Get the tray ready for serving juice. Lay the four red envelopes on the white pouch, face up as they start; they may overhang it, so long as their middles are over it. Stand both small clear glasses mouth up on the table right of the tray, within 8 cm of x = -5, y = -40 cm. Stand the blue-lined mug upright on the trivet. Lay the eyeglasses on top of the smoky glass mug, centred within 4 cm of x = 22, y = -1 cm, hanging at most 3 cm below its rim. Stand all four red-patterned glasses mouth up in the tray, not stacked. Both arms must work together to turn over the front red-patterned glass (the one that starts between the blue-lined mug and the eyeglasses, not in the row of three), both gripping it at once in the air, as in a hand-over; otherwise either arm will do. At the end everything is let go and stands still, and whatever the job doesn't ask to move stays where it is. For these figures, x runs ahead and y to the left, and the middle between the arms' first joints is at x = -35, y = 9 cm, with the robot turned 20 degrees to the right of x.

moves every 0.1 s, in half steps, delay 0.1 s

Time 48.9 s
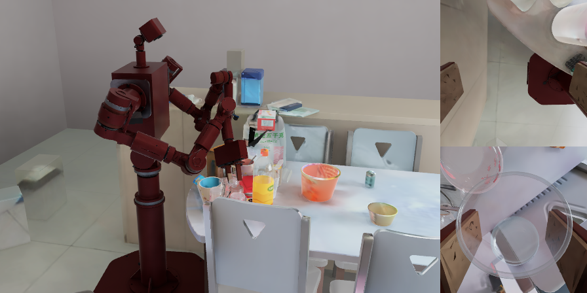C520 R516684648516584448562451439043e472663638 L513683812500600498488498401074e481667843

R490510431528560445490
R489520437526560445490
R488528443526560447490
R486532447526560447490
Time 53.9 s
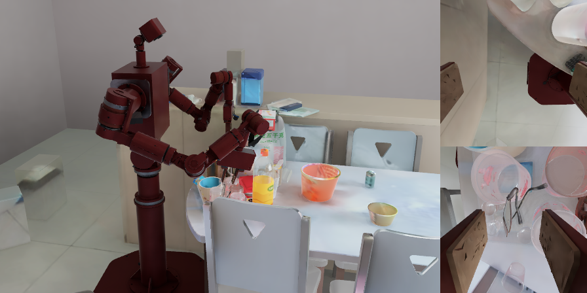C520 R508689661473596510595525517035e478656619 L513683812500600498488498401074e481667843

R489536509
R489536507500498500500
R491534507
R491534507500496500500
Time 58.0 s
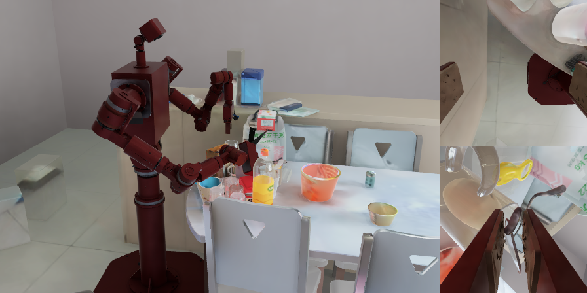C520 R552696728560545566486425564011e464673624 L513683812500600498488498401074e481667843

R500504500502500500525
R500500500500500500509
hold
hold
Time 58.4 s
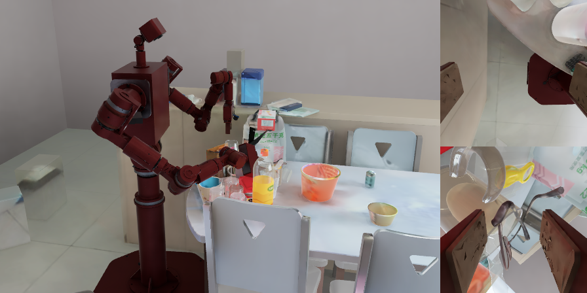C520 R552698729560545566486424564035e462674625 L513683812500600498488498401074e481667843

hold
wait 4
R488490479
R478478460
R473464453494504501500
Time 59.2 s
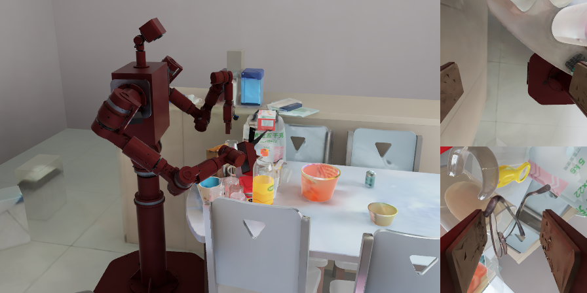C520 R550695727560544567485424564035e462675623 L513683812500600498488498401074e481667843

R469450455490506501500
R456448446476512505500
R441448440467518508500
R432460431458522507509
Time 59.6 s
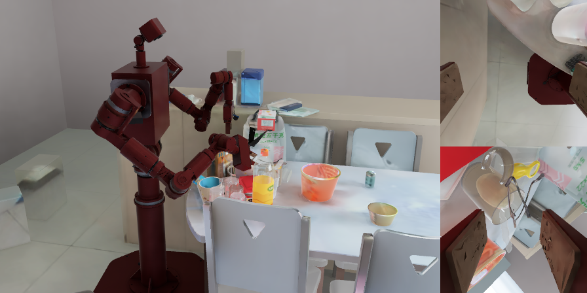C520 R540686715562555555493433574035e461675619 L513683812500600498488498401074e481667843

R422472426454524507509
R419488422457524509508
R421500424461522508506
R419512424462520506507
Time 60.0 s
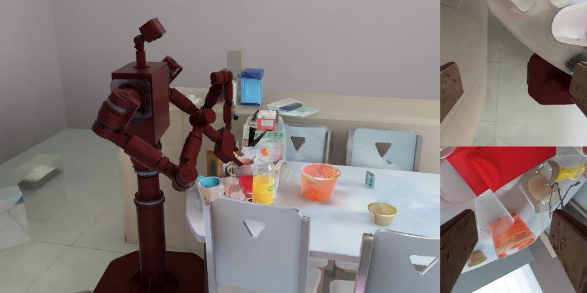C520 R523681698565572523512461591049e466671625 L513683812500600498488498401074e481667843

R417522422464518506506
R437534442470516505500
R457544460476514505500
R480526480486506503500
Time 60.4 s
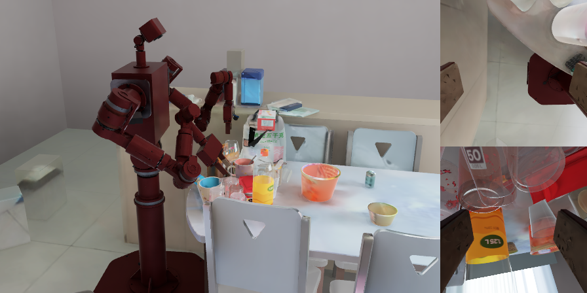C520 R509687684563577495525485596055e466671629 L513683812500600498488498401074e481667843

R496506496e491508507
Re490508505
hold
hold
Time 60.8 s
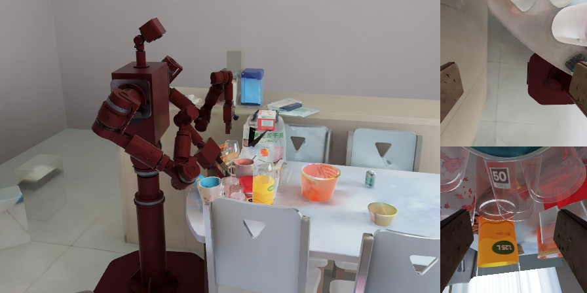C520 R507689682562578491528489595055e464672629 L513683812500600498488498401074e481667843

hold
R506516503505494493500
R513532507511486487500
R512536503510486485500
R510534501508490485500
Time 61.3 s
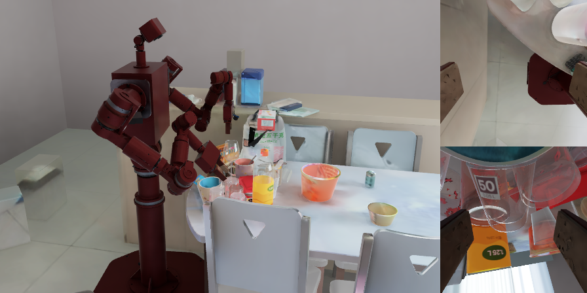C520 R509693684568574500520483596055e461675624 L513683812500600498488498401074e481667843

R508532499503496488500
R506530499501500488500e452530485
R502516500499500494460e461524496
R498506498500500500460
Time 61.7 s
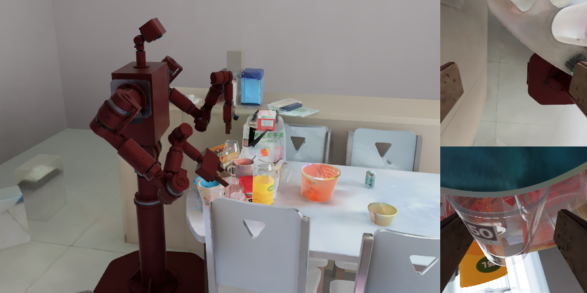C520 R510699684574567504515478596049e453680617 L513683812500600498488498401074e481667843

R500500500500500500460
R500500500500500500460
R500500500500500500460
R508472495499500506490
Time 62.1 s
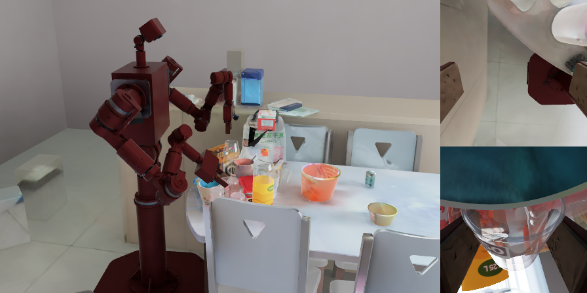C520 R510700684574567504515478596043e453681617 L513683812500600498488498401074e481667843

R513444493499500512490
R518444482509512511490
R519452472517522510490
R521470455531546505490
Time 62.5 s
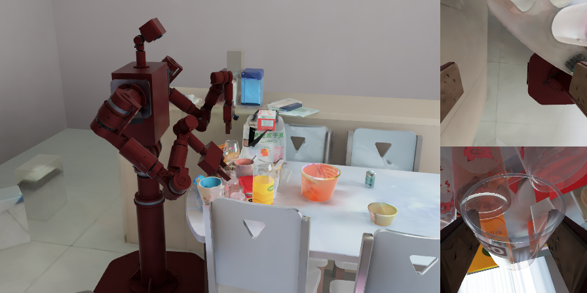C520 R513690680569572502522476595043e457678620 L513683812500600498488498401074e481667843

R526484439542568499490
R526492429548576497490
R526496427550580497490
R524498427552578496490e481510510
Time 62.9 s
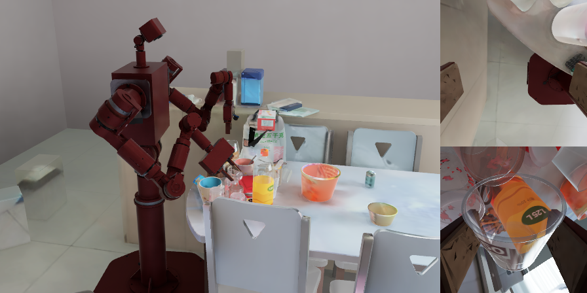C520 R519686667568573491563449558043e453680623 L513683812500600498488498401074e481667843

R524498429552578494490e487506507
R528502427555574490490
R530506428559572486490
R532514428560568481490
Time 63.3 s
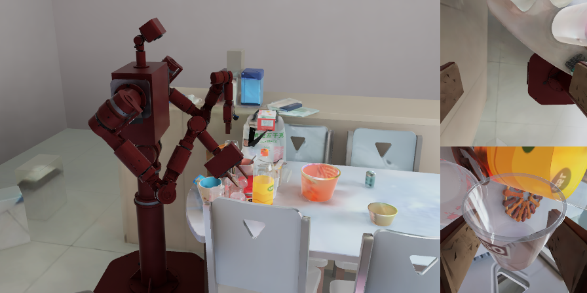C520 R525686651564575483574434488043e447683625 L513683812500600498488498401074e481667843

R532518428564564475490
R532520428563564473490e439522491
R532522428563564473490e443518496
R532522428563562473490
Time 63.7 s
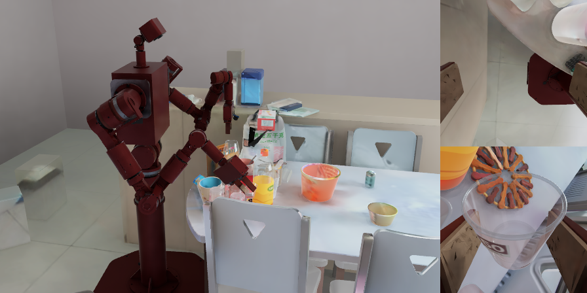C520 R532689636570569485538445426043e435688626 L513683812500600498488498401074e481667843

R531524430561560473490
R520542447550548477490
R510558463540536482490
R498574478531524485490
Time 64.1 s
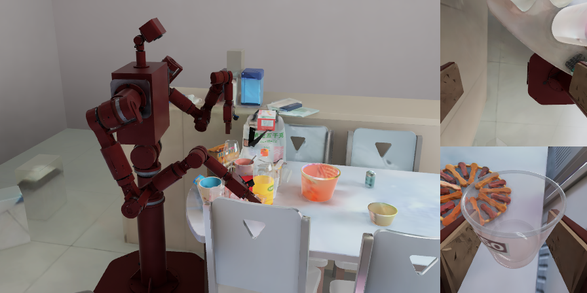C520 R539696622577562482493480402043e423690630 L513683812500600498488498401074e481667843

R491586489521516488490
R489578495515512492490e447504490
R491566495513508495490e462502486
R496544496506504497490
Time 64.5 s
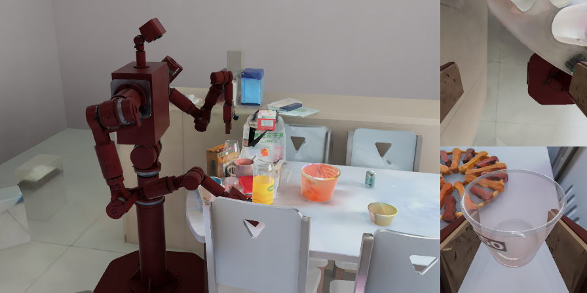C520 R537713620580558483480498402043e411691631 L513683812500600498488498401074e481667843

R498528498
R500514498
hold
hold
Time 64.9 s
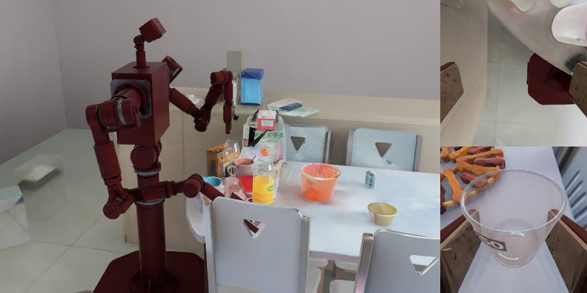C520 R537718620580558483479500402043e409691630 L513683812500600498488498401074e481667843

hold
R500500500500500500514
R500500500500500500514
R500500500500500500508
hold
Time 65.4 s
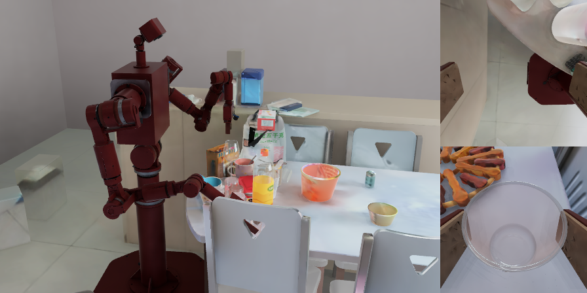C520 R537718620580558483479500402058e409691630 L513683812500600498488498401074e481667843

hold
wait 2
R494470505
R489438507
R484432516498490502500
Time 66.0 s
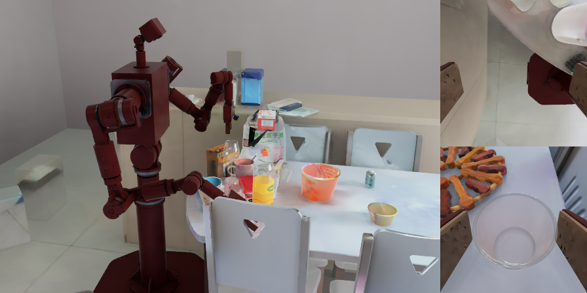C520 R536713620580558483479500402057e409691630 L513683812500600498488498401074e481667843

R482436524497480506500
R474444541492460515494
R466448558488442519494
R462450562486436522494e571486410
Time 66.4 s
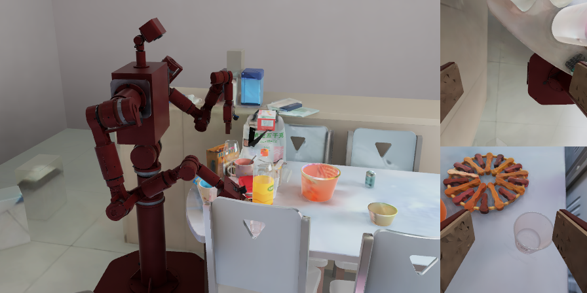C520 R531700628577564499503494400053e415691623 L513683812500600498488498401074e481667843

R461452565486432524495e594476419
R461456567486432524495
R459462571486434522495
R455482583488440519493
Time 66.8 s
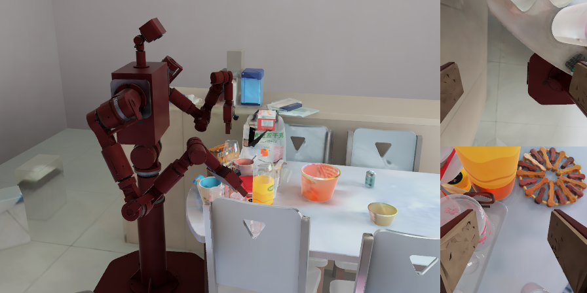C520 R521691643557578527554490416046e433687610 L513683812500600498488498401074e481667843

R452500592490446519494
R446512598490448517493
R445518603490450517494
R443520603490450517493e546482539
